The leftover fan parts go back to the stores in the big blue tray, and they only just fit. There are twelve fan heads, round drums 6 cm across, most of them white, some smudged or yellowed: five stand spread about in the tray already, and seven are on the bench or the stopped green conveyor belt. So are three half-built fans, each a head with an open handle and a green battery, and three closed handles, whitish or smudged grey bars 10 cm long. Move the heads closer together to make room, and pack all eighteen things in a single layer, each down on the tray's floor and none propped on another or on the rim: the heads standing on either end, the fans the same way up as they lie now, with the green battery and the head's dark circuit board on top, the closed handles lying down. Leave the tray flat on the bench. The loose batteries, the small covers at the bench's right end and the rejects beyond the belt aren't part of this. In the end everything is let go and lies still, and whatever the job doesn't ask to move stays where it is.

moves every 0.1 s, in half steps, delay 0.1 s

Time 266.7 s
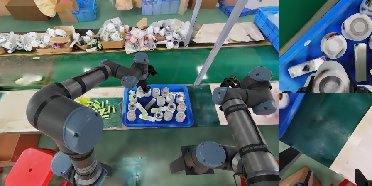C559 R622704346500600500583500555071 L500718380500600499571500429056

L516494461500522500490
L509494481500512500490
L507496490
L502496496
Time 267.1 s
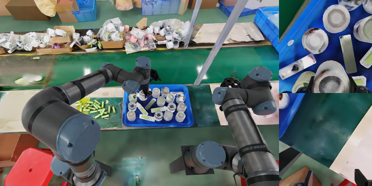C559 R622704346500600500583500555071 L502718376500600499564500423056

L502496498
L502496500
hold
hold
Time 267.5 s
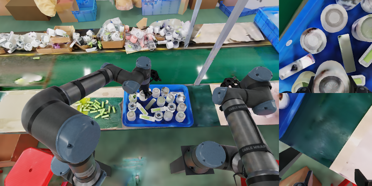C559 R622704346500600500583500555071 L502717375500600500563500422056

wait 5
L500512500
L500524500
L500536500
L500546498
L500548498
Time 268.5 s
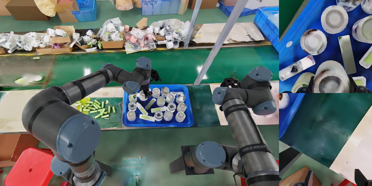C559 R622704346500600500583500555071 L502720376500600500563500423056

L500546498
L500542498
L500540498
L500536498
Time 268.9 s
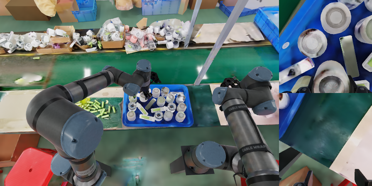C559 R622704346500600500583500555071 L502724376500600500563500423056

L498534498
L498532498
L498528496
L498526496
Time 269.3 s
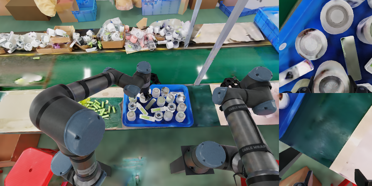C559 R622704346500600500583500555071 L502728376500600500563500423056

L498524496
L498522498
L498522498
L498520498
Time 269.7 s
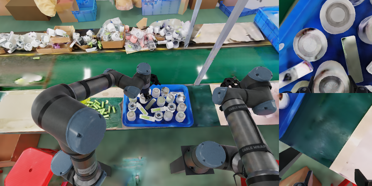C559 R622704346500600500583500555071 L502730376500600500563500423056

L498518498
L498518496
L498516496
L498516496
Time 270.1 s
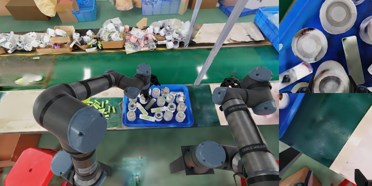C559 R622704346500600500583500555071 L502731376500600500563500423056

L498514496
L498514498
L498514498
L498514498
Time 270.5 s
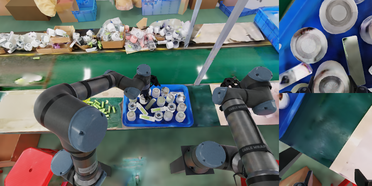C559 R622704346500600500583500555071 L502732376500600500563500423056

L498514498
L498514496
L498514496
L498514496
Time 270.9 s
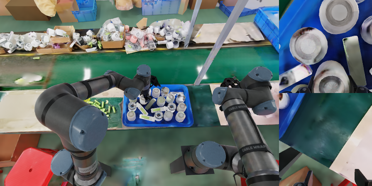C559 R622704346500600500583500555071 L502733376500600500563500423056

L498512496
L498510498
L498508498
L498508498
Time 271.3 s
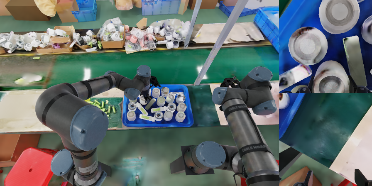C559 R622704346500600500583500555071 L502734376500600500563500423056

L498506498
L500504498
hold
hold
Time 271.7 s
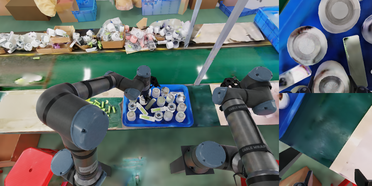C559 R622704346500600500583500555071 L502735376500600500563500423056

hold
L500500500500498500515
L500500500500498500515
L500488500500500500515
L500476500500500500515
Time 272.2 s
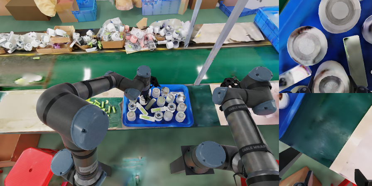C559 R622704346500600500583500555071 L502735376500600500564500423060

L500464498500500500511
L502450502
L502444502
L502444502
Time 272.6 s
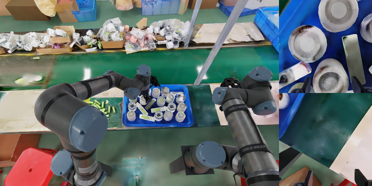C559 R622704346500600500583500555071 L502732375499600499564500423070

L502454502
L502466502
L502478502
L502484502
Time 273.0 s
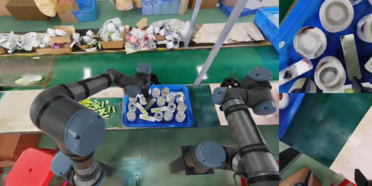C559 R622704346500600500583500555071 L502727375499600499564500423071

L502488502
L502492502
L502494502
hold
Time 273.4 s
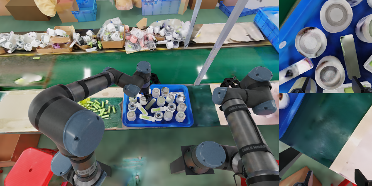C559 R622704346500600500583500555071 L502726375500600499564500423071

hold
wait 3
L478494505500492500500
L419468515500472500500
L336436520500444500500
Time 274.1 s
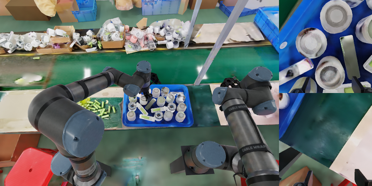C559 R622704346500600500583500555071 L501725376500600500565500424071

L249406515500414500500
L279420509500424500500
L240412484500406500500
L307438478500430500500
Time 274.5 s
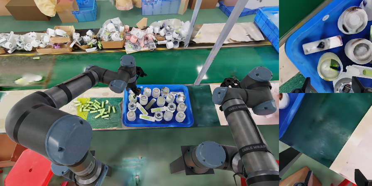C559 R622704346500600500583500555071 L475715378500600500585500447071

L278436455498414500500
L272440432498408500500
L276446419498404500500
L316458421500418500500
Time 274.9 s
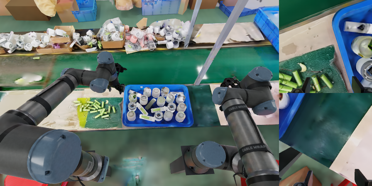C559 R622704346500600500583500555071 L449707373500600500598500480071

L375474438500442500500
L426486460500464500500
L461496478500480500500
L481500487500490500500
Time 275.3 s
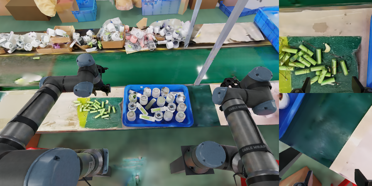C559 R622704346500600500583500555071 L434703367500600500600500504071

L490502493
L496502496
hold
hold
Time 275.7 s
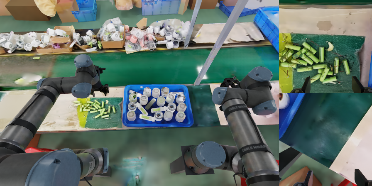C559 R622704346500600500583500555071 L433703366500600500600500506071

hold
hold
hold
hold
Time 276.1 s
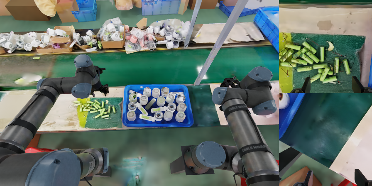C559 R622704346500600500583500555071 L433704366500600500600500506071

hold
hold
hold
hold
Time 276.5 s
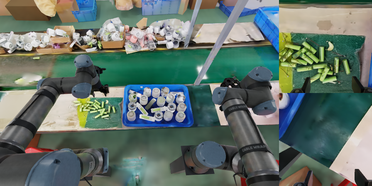C559 R622704346500600500583500555071 L433704366500600500600500506071

hold
hold
hold
hold
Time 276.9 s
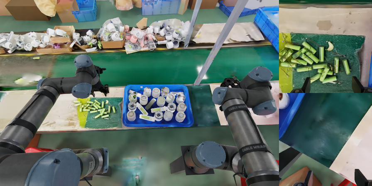C559 R622704346500600500583500555071 L433704366500600500600500506071

done
